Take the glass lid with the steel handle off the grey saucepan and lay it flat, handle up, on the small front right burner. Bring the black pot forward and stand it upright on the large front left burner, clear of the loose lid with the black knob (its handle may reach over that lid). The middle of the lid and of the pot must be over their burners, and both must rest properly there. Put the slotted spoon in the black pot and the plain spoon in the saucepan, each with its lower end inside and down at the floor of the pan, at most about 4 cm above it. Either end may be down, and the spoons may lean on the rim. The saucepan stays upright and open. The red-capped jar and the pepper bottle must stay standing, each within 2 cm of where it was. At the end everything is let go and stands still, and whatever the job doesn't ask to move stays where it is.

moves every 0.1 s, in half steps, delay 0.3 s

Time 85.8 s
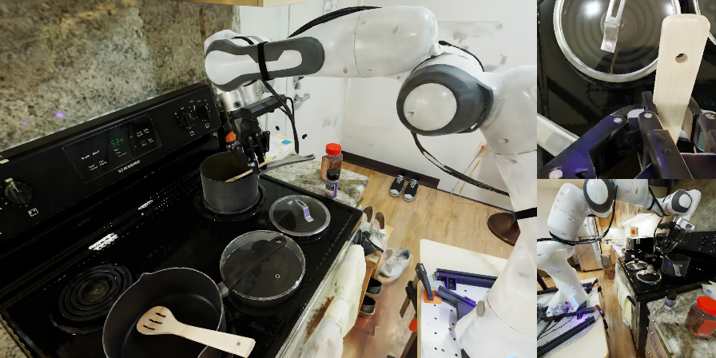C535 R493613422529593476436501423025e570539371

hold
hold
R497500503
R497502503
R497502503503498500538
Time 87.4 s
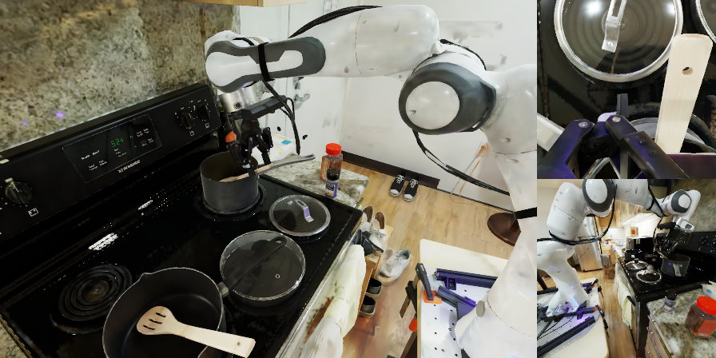C535 R493614422529593477436501423063e570538371

hold
R500482500
R500462500
R505432497
R512404492
R527390481
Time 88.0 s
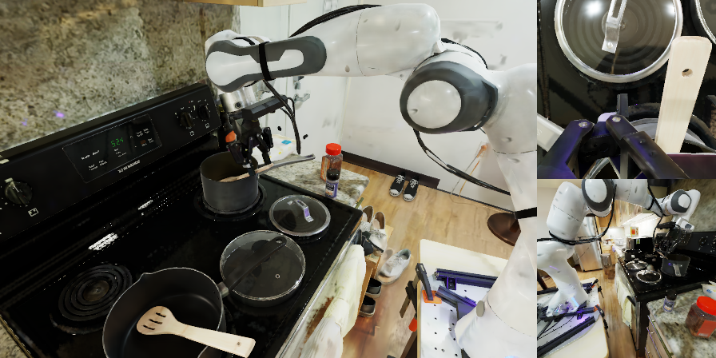C535 R493613422528593477436501423063e571537370

R538388474
R532420478
R523454485
R515484492497500495500
R511502494495500493500
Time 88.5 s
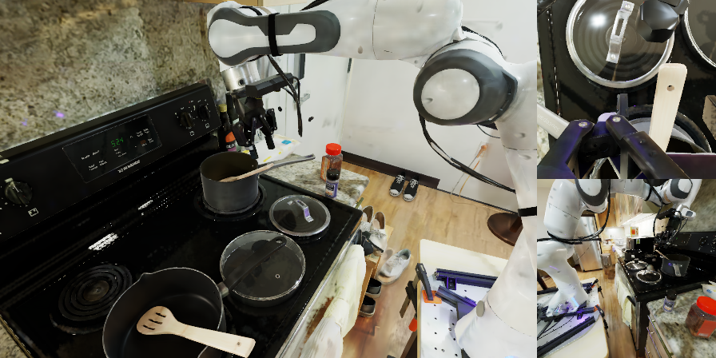C535 R496595420527594479436501423063e574533368

R510506495495500493500
R508504497495500493500
R504502498
hold
R496498505
